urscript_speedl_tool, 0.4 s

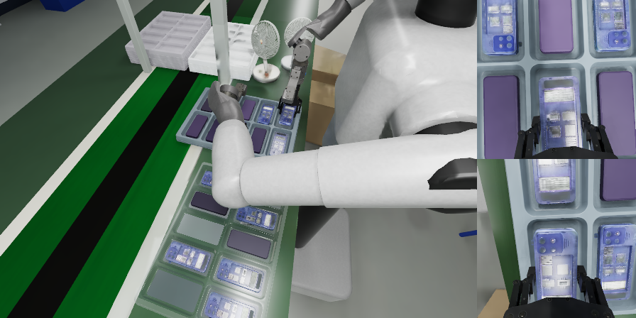R 214 656 716, -6 98 -19, -94 1 33, 55. L -7 657 619, 12 90 42, 96 0 -27, 55. Camera 714, 0 81 58, 100 0 0

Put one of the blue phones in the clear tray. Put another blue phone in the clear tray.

speedl(in_tool([0.111, -0.002, 0.013, -0.07, 0.00, 0.46]), a=5) # right
rq_move(204) # right
speedl(in_tool([-0.105, -0.001, -0.062, 0.20, 0.00, -0.41]), a=5) # left
rq_move(204) # left
